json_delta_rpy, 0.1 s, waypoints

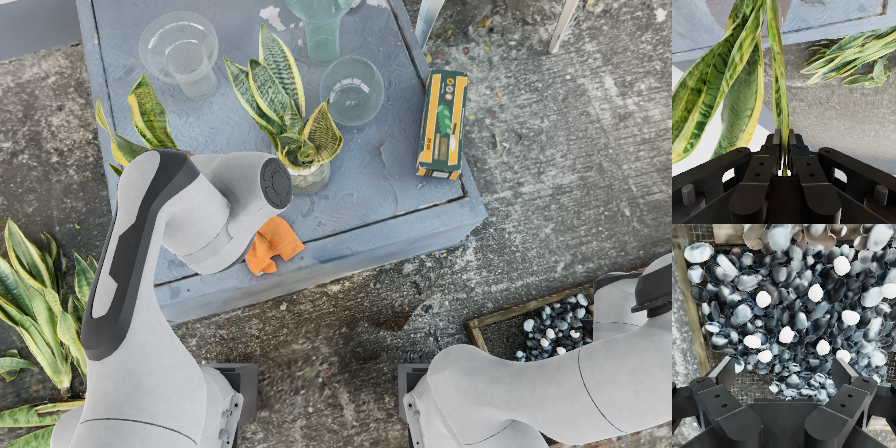R 114 -670 181, -3 10 -99, -96 -28 0, 85. L 390 301 656, 21 80 -57, -97 11 -20, 4. Camera 113 -47 1406, 26 2 -96, 0 -100 -2

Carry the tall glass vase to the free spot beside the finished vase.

{"right": {"position": {"x": 0.0, "y": -0.5, "z": -1.0}, "rotation": {"roll": 0.1, "pitch": 0.0, "yaw": 0.1}}, "left": {"position": {"x": -1.9, "y": 0.8, "z": -2.5}, "rotation": {"roll": 0.1, "pitch": -0.1, "yaw": 0.1}, "grip": 0.41}}
